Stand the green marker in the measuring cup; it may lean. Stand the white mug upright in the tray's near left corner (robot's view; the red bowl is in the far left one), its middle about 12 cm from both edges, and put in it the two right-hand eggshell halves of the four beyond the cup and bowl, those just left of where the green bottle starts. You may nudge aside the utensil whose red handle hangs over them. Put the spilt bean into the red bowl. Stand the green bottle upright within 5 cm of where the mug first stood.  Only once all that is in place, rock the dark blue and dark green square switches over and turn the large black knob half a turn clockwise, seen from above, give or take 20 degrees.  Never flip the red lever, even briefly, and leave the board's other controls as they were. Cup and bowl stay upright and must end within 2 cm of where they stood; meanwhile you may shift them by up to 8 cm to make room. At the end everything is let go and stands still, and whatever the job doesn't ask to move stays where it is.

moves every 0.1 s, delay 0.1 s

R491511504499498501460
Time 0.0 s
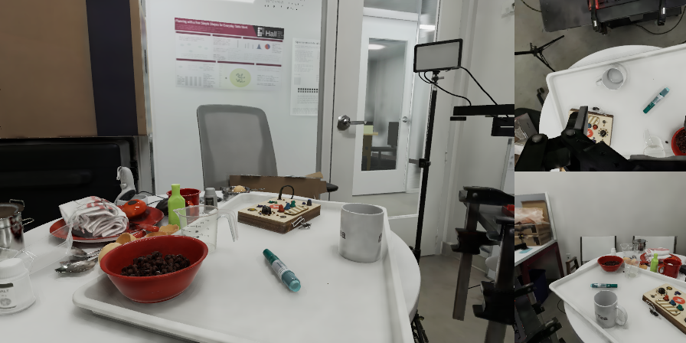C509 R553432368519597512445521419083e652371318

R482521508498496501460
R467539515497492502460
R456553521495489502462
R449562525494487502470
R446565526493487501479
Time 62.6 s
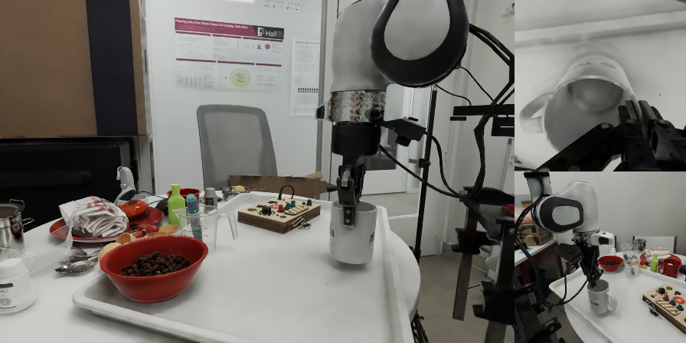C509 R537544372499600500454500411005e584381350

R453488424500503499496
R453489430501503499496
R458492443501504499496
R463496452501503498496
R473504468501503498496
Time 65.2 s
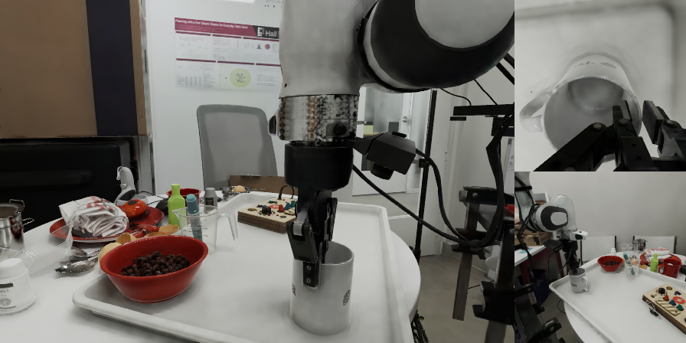C509 R517549337501600500454500411019e573388331

R500500500500500500518
R500500500500500500511
hold
hold
hold
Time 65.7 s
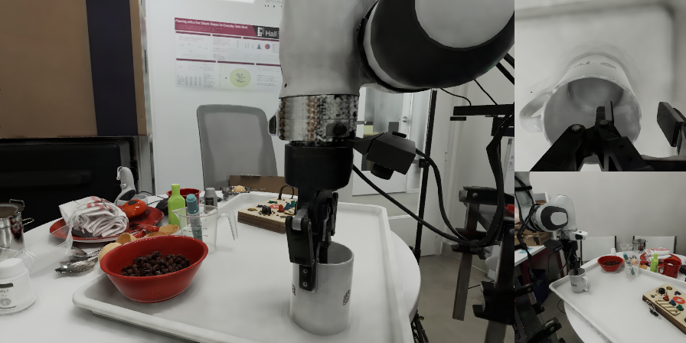C509 R517549337501600500454500411042e574387332

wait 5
R500485500
R499470501501500501500
R494458508
R492449516501501502500
R483448532
R476450545502502501500
R467459558
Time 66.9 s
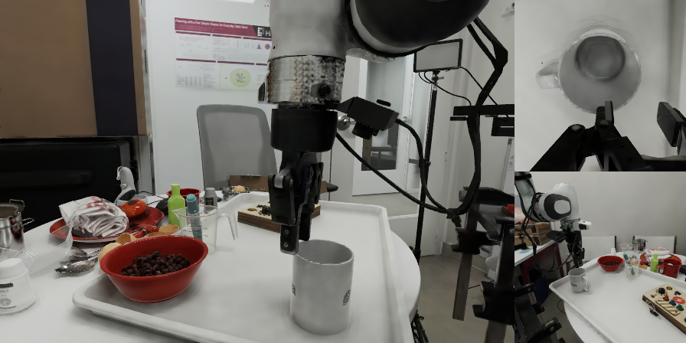C509 R510537343497600501454500411042e579383333

R459468566501501501500
R453479570501500501500
R450488570502500501500
R448496569
R446502568502500500500
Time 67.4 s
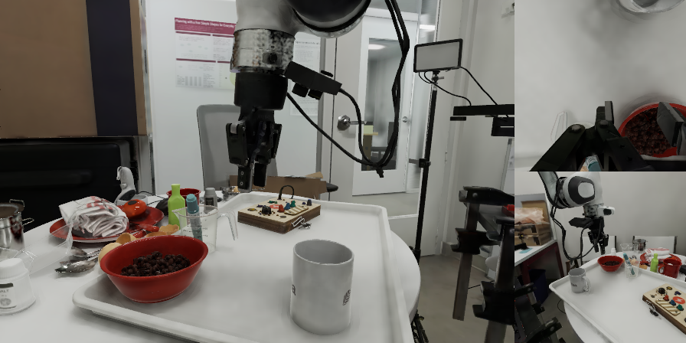C509 R495526369492600504453499412042e581382341

R443506568501500500500
R442507568501500501500
R440507567500500501500
R439506565500500502500
R437506564
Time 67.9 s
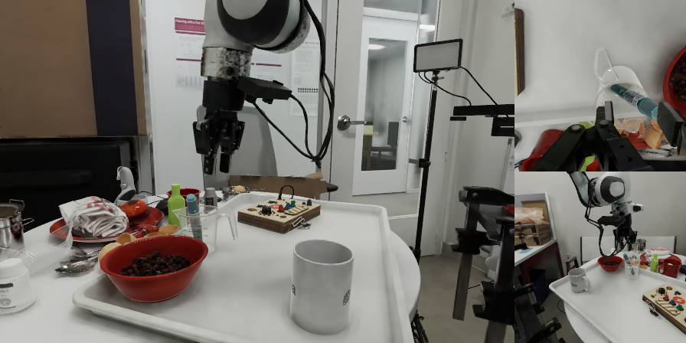C509 R478525397489599508452502412042e571393351

R436505563499500502500
R438506558
R441507553498500502500
R449510540
R455513530498499502500
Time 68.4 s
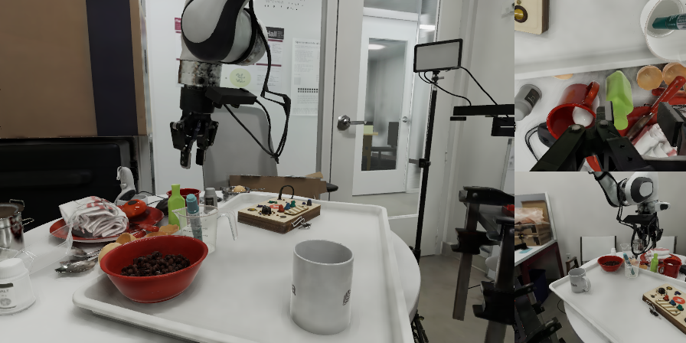C509 R461526422487599511451503413042e563410362

R465517515498499502500
R472520504497499501500
R480515496497499500500
R484508492497499500500
R487501491497499501500
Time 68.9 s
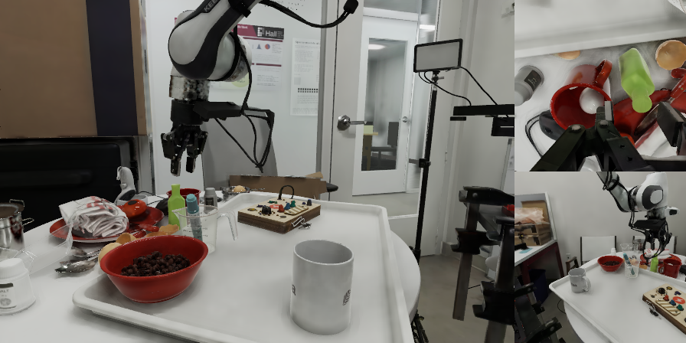C509 R454532430486598511451503413042e559423367

R489497491497499500500
R491496491497499500500
R491497491497499500500
R493498492
R495500494
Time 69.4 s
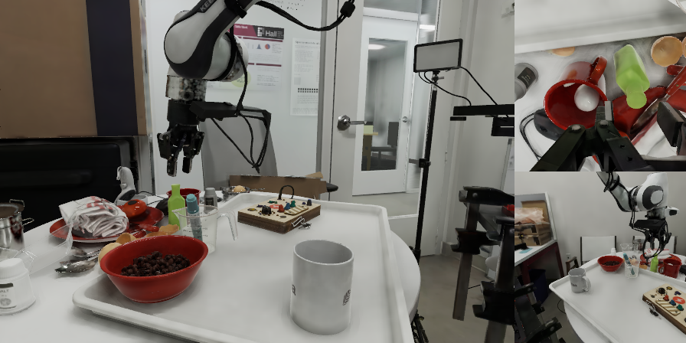C509 R452532429485598509452501413042e558425367

R497501496
R499502498
hold
R502500501
R502499502
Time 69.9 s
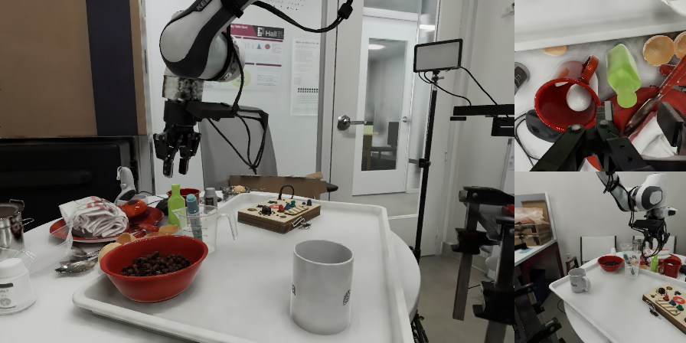C509 R450532427485599508452500412042e558426367

R502498502
R501498502
hold
hold
hold
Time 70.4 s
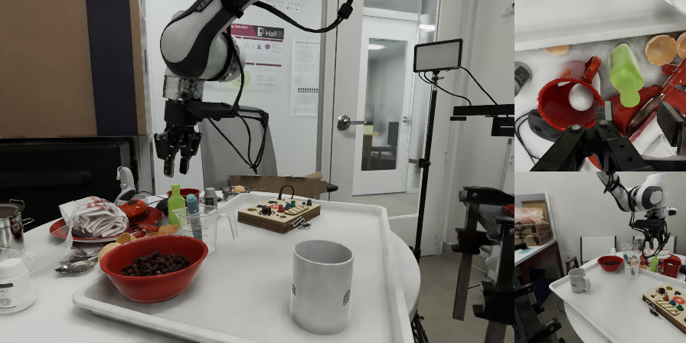C509 R451532428485598509452501412042e558427367

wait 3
R501510500
R500521501
R499528502
R497532503
R494528504
R491523506
R491515507
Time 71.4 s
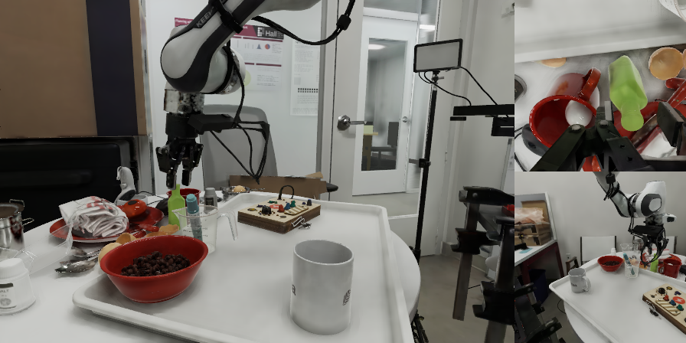C509 R452540427487599508453501412042e557431367

R492509507501501503500
R493505507500501503500
R494503506500501503500
R495503506
R495503505
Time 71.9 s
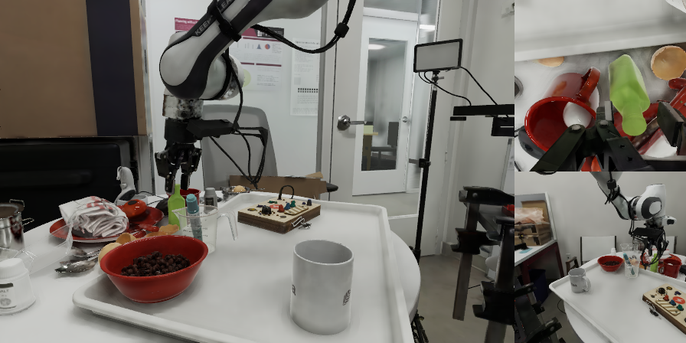C509 R451542428487599508452501412042e556434368

R496504503
R496504501
R497502500
R498501499
hold
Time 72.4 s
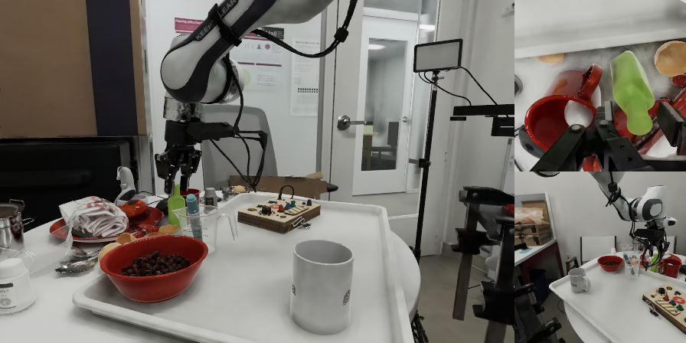C509 R450543429485599508452500412042e556436368

hold
hold
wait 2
R501499500500500499460
R501499500500500499460
R501499500500500499461
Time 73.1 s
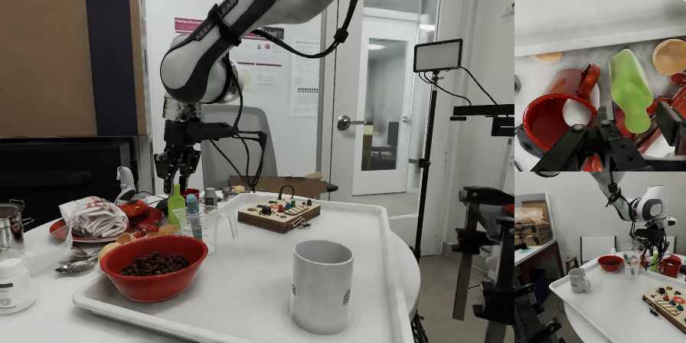C509 R449543429484598508452500412035e556436369

R501500500500500499470
R502500500500500499478
R502500500500500499482
R502500500500500499482
R502500500500500499482
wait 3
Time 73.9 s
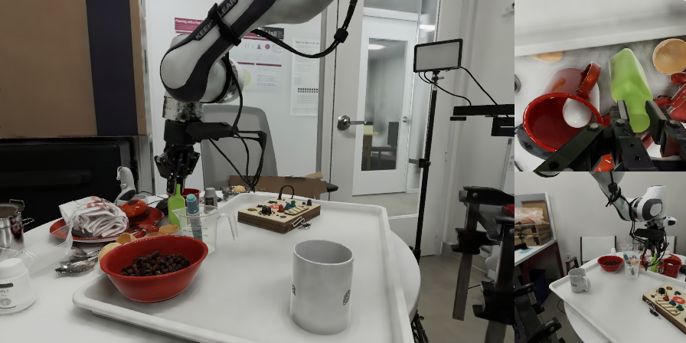C509 R449543429485598508452500412019e556436369

hold
R501485501
R500469501
R506457501
R512449501
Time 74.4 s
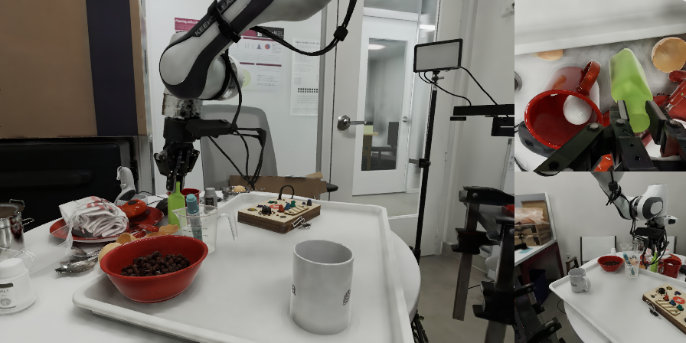C509 R449540429485598508452499412019e557434369

R534458500
R554469498
R577481493
R592488488
R601491478
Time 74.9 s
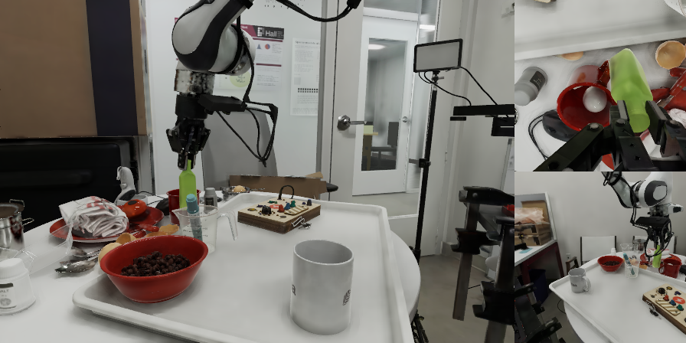C509 R459528432485599508451500413019e562418368

R606490470
R606489462
R606488459
R604487457
R603487456
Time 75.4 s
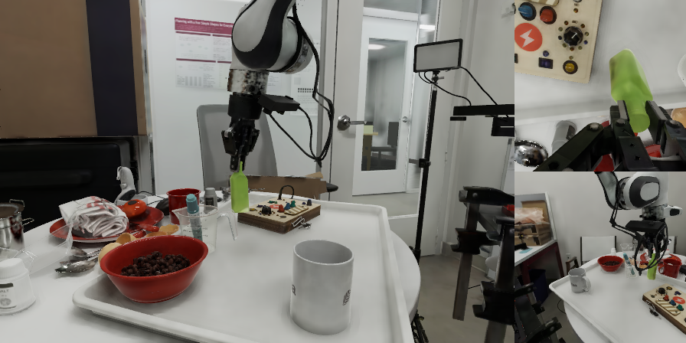C509 R491529426487599508451501413019e575396365

R601488456
R599489456501499503490
R597490454501500503490
R595491453501500503490
R588494451501500503490
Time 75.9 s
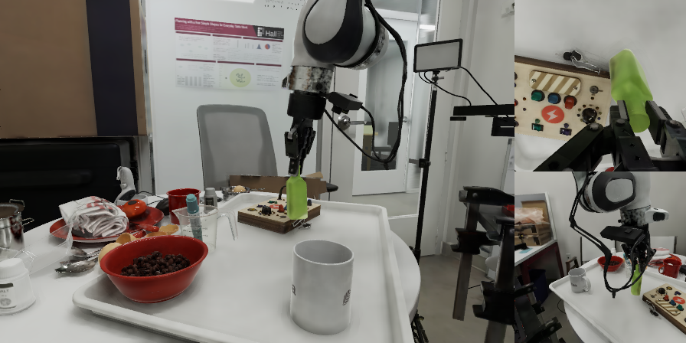C509 R523529414488599508452501412019e590382361

R581496450501500503490
R567501456502500503490
R556506463502500503490
R539513476503501502490
R527519487503501502490
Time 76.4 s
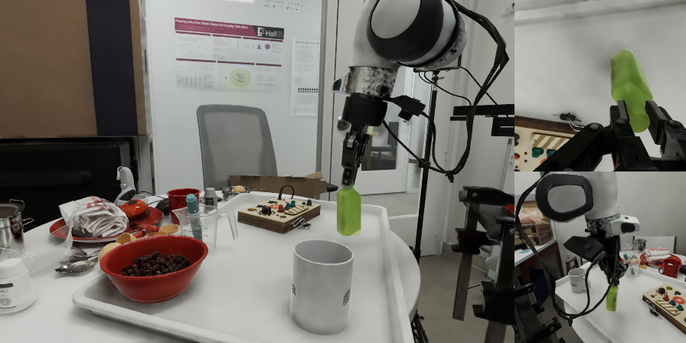C509 R546533399486599506453499412019e599376359

R517519496503501502490
R511520499
R510516501
R507512502
R505508503
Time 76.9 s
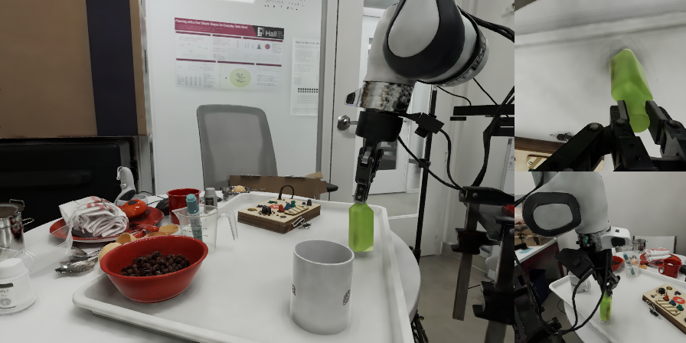C509 R550540396486599506452498412019e597379364

R504506503
R504503504
R504501504
R504500504
R505499503
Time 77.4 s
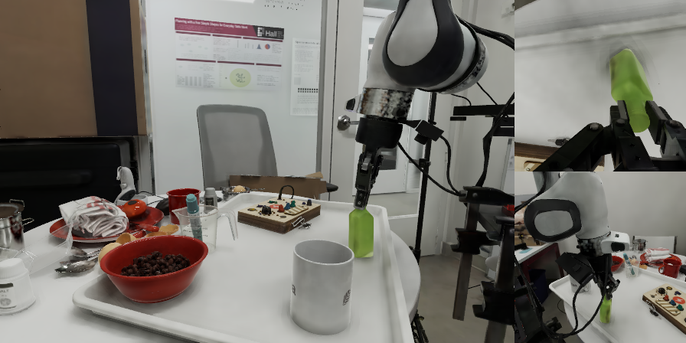C509 R550542396485599506452498412019e595381367

R505499503
R505499503
R506499502
R506499500
R506499498
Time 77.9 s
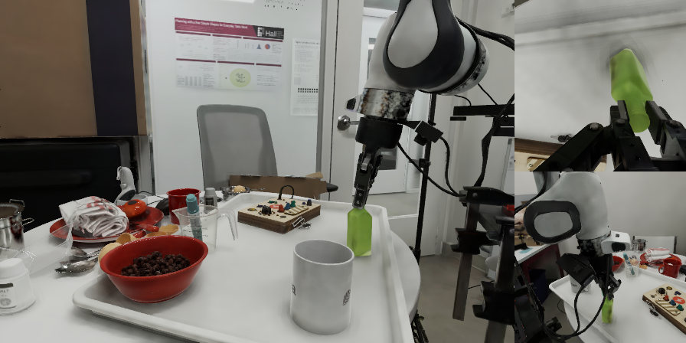C509 R550542397484598508452499412019e595381367

R504499498
R503499498
R502499498
R501499499
R501499499
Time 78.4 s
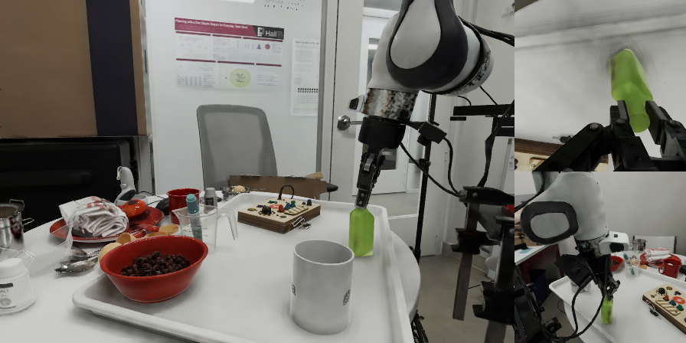C509 R551542397484598509452500412019e595381367

R501499499
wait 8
R499499500500500499519
R499499500500500499519
R499499500500500500519
R499499501500500500512
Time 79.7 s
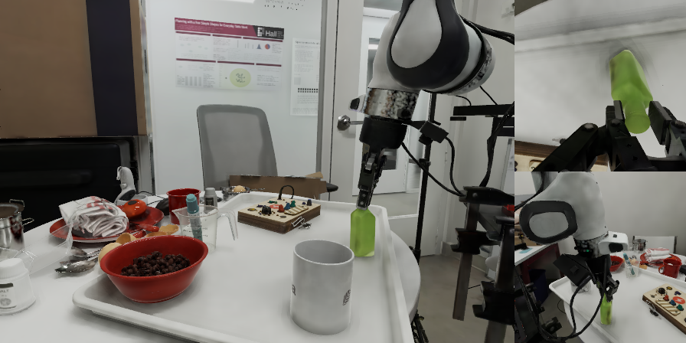C509 R552542396485598508452500412030e595381367

R499499502
hold
hold
hold
hold
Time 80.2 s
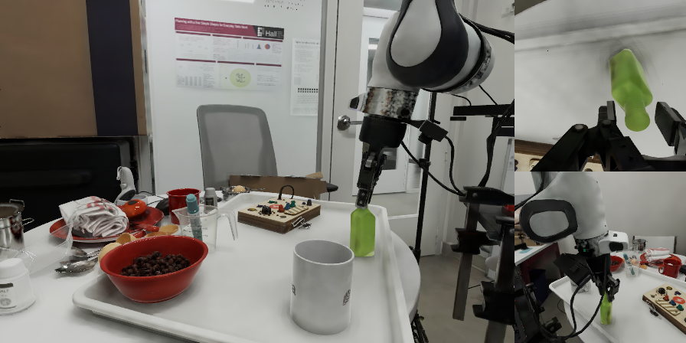C509 R552542396485598508452500412038e596380366

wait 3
R499488500500499500500
R498475500500498500500
R490467502500497500500
R482464504501496500500
R462470507501496500500
R444478510500495499500
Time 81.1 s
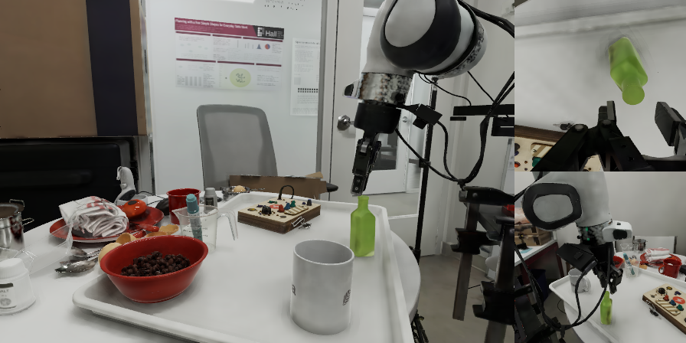C509 R548534397485599508454500411038e599376360

R428488513500496499500
R420496517500497499500
R418504521500497498500
R417512523500496497500
R416517526500496497500
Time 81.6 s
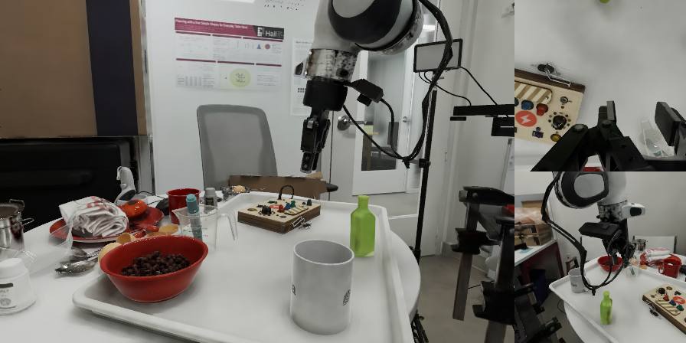C509 R522525400484598506461499408038e594377354

R415519526500496497500
R414522527500496497500
R413523527501496496500
R412526526501496497500
R411530526501496497500
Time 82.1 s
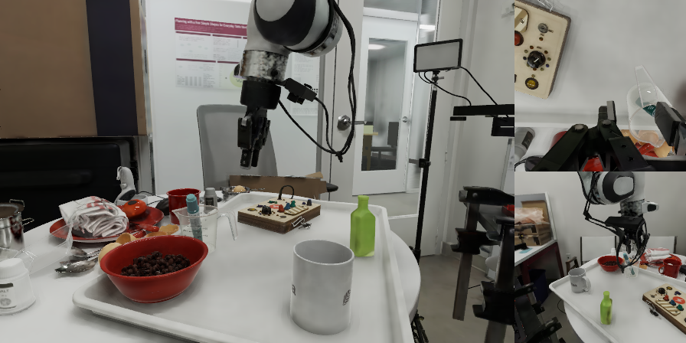C509 R492524407485599504468499405038e579388359

R412538526501497497500
R413546527501497497500
R421555525501498498500
R429561524501498498500
R444562522
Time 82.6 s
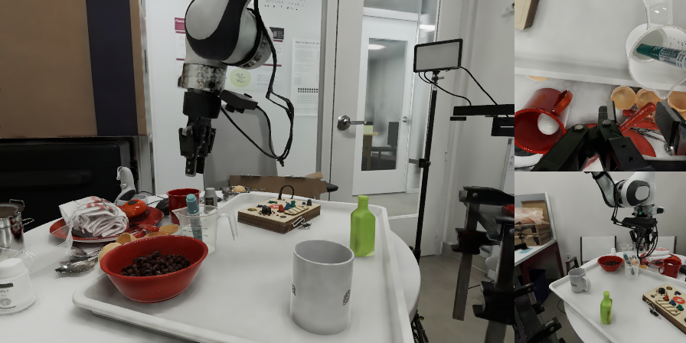C509 R463530412487599502476499403038e564409363

R456558520
R471551517
R482544514
R490534512
R494525510
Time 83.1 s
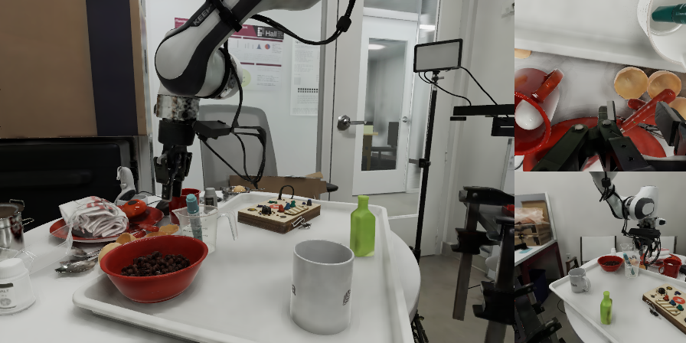C509 R450544415488599501478499402038e556430366

R497519509
R499516509501503499500
R501516508501503499500
R502517508501503499500
R502516507
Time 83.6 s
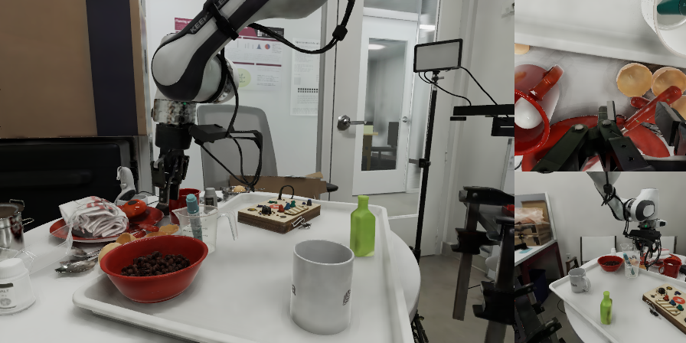C509 R449546416488599502478500402038e556435367

R501512505
R500506503
R498500501
R498497500
R499496499
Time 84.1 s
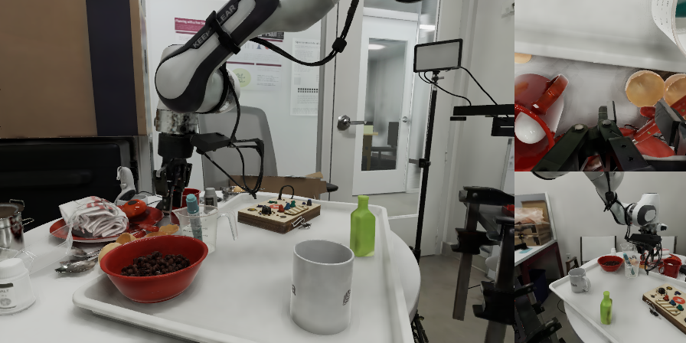C509 R450550418489599503476500403038e556439368

R500498499
R502499499
R502499499
R502499499
R502499499
R502499499
R502499499
R503509499500499500484
R504518499500499500484
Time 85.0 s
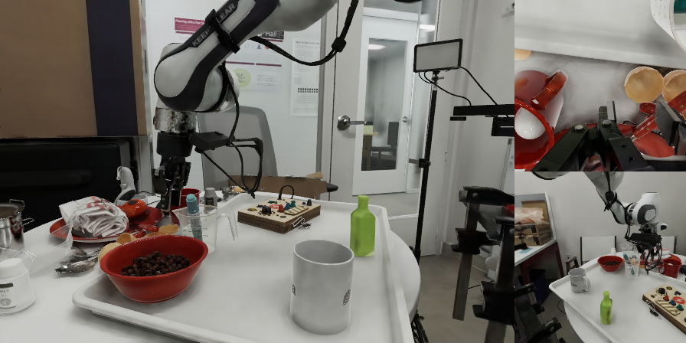C509 R449550418488599503476500403037e556439368

R504527499500499500487
R502533500501499501495
R499532502
R497528503
R494522503
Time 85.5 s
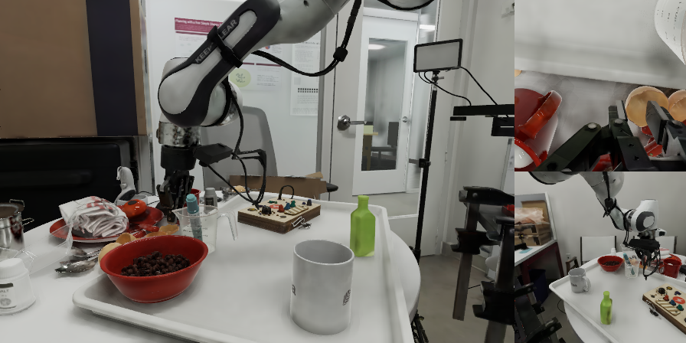C509 R452558417490599502476500403022e555442368

R492517504
R491511505
R492508505
R492505504
R493504504
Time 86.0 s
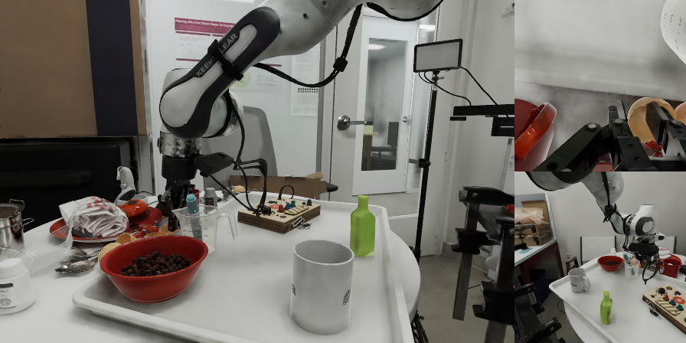C509 R452562417490599503476500403022e555446368

R493504504
R493504504
R494505504
R496504503
R498503502
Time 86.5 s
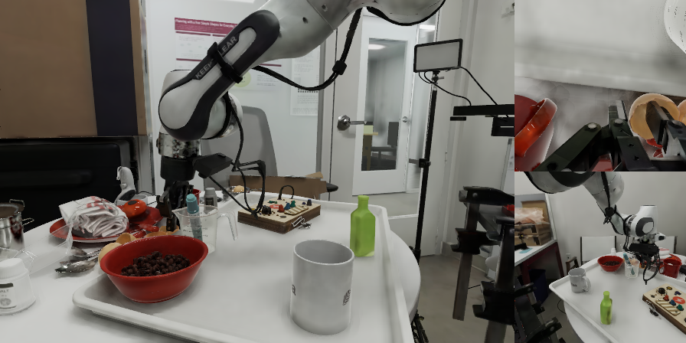C509 R451563418489599503476500403022e555448368

hold
hold
R500498499
R500498499
R501499499
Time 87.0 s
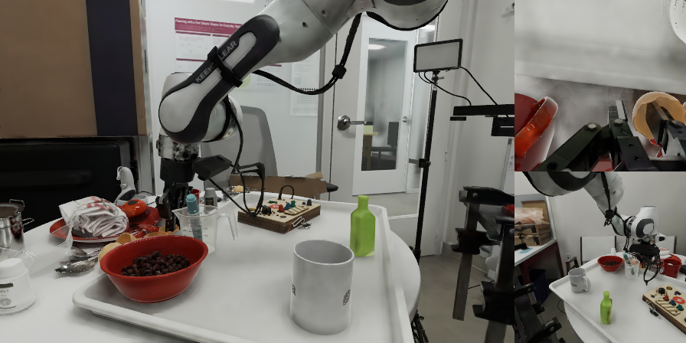C509 R450563418488599504476500403022e555449368

R502499499
R502499499
R502499499
R502499499
R502499499
R502499499499501499478
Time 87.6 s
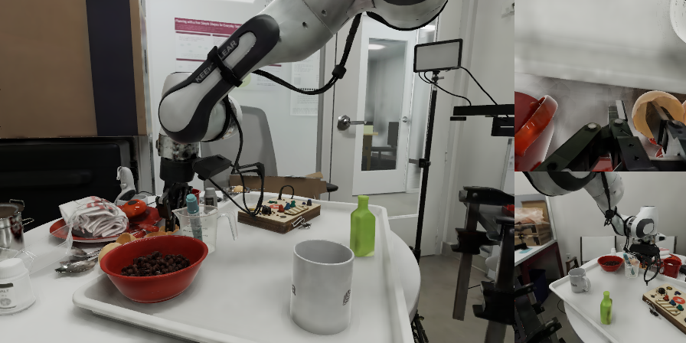C509 R450563418488599503477500403022e555449368

R502499499499501499478
R502499499499501499481
R502499499499500499490
R502500499500500499495
R502501499500500499495
